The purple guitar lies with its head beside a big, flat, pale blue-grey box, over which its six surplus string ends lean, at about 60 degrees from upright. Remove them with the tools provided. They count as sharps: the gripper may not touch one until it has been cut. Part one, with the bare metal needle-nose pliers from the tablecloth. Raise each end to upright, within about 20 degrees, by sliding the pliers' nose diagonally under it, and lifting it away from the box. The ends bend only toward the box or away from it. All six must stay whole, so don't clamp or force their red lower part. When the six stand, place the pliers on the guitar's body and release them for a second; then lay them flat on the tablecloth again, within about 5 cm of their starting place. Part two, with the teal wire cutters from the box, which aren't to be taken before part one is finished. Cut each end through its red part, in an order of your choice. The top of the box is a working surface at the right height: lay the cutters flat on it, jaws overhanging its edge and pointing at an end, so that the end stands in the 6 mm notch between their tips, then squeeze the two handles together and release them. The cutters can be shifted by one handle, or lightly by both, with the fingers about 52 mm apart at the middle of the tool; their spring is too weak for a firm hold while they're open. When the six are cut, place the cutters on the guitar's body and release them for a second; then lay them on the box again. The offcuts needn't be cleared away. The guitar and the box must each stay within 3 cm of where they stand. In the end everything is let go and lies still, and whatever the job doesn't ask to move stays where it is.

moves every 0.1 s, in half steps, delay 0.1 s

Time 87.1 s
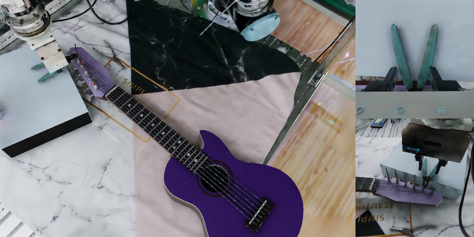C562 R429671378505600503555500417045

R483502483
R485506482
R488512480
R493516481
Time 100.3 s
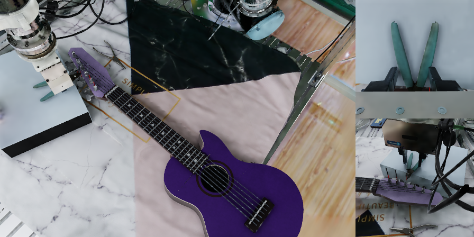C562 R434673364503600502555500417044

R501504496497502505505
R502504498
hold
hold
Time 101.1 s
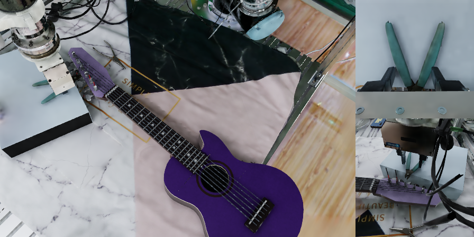C562 R434673364500600500555500416051

R508492488505500493500
R510498488505500491500
R510500488507500491500
R509500490505500493500
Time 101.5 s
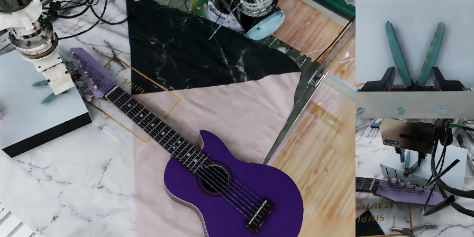C562 R435672363502600502554500416051

R509502490
R509502490
R507502491
R507502491
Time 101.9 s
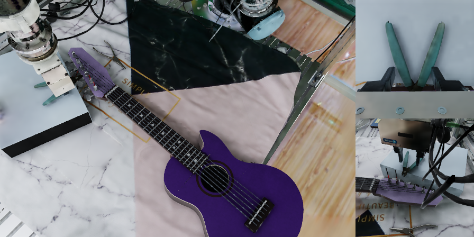C562 R436672362505600503554500416051

R507502493
R507502493
R507502493
R507502493
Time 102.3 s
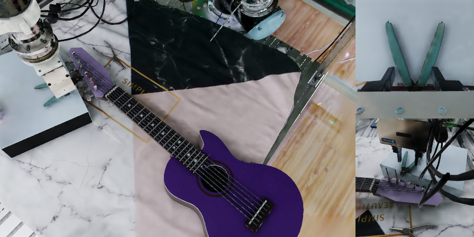C562 R436672361505600503554500416051

R507502493
R507502493
R507502493
R507502493
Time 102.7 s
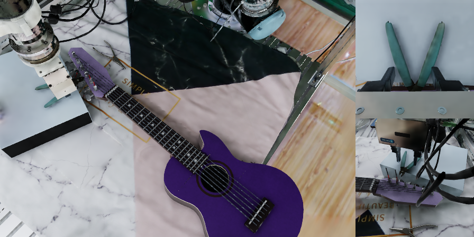C562 R437672361505600503554500416051

R505502495
R505502495
R504502497
R504502497
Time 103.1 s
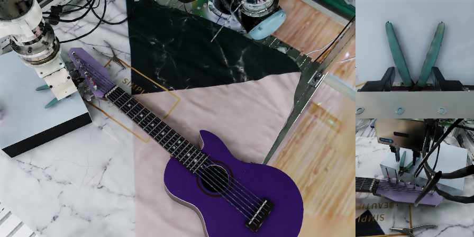C562 R437672360505600503554500416051

hold
hold
hold
hold
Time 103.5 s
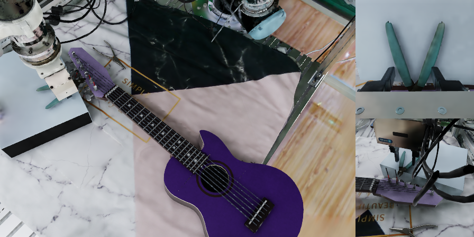C562 R438672360505600503554500416051

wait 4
R501498504
R501498508
R506498509
R510498512
R515498514
R519498515
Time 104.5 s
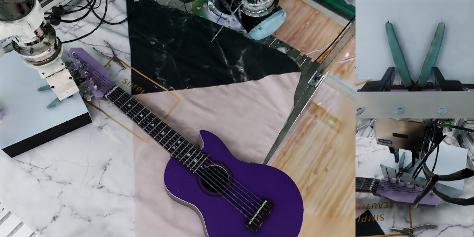C562 R438672360505600504554500416051

R517500513
R512504510
R507502507500500500469
R503502504500500500469
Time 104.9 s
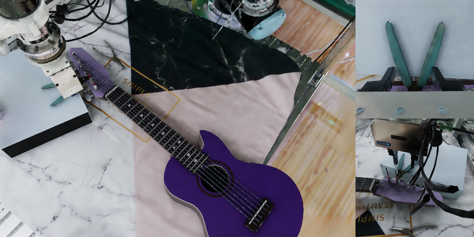C562 R440673362505600504554500416047

R502500502500500500477
R500500502498500500479
R500500502498500502479
R500500502498500502479
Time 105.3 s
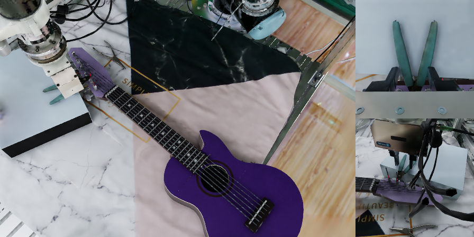C562 R441673362505600504554500416041

R498490500
R498484500
R493484497
R491484495
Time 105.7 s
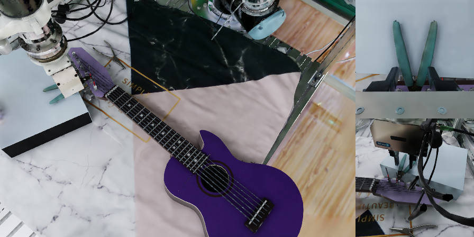C562 R441672362504600503554500416041

R484492489
R483500483
R485506482
R489512482
